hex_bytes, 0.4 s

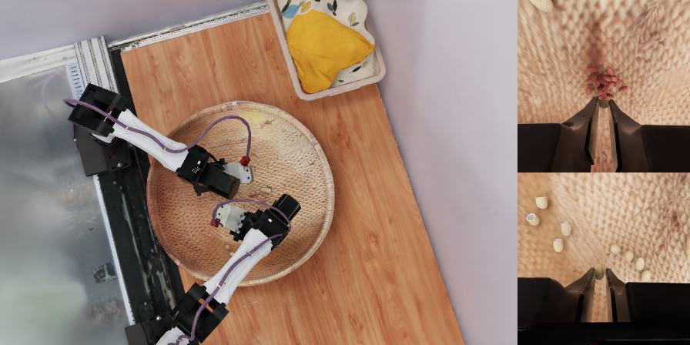R 17 1425 63, -32 94 12, 32 -1 95, 12. L -118 1447 199, 23 97 3, 16 0 -99, 12. Camera 1493, 2 99 16, 100 -2 0

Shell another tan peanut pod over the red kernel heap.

7B17D48DC823807817E6481D8047FF8125B0788EA2
